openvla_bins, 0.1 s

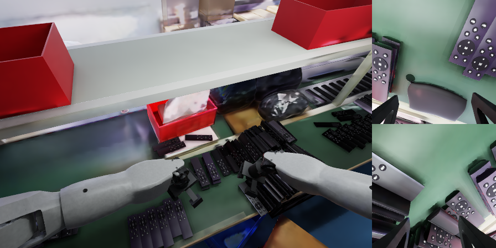R 271 250 850, -21 53 82, -91 -41 3, 55. L -9 274 782, 10 57 82, -78 55 -29, 80. Base. Camera 906, 0 -69 -73

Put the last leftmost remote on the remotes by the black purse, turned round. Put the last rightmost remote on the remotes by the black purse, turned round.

128 128 128 128 128 128 158 128 127 126 129 127 126 230 128 128 128
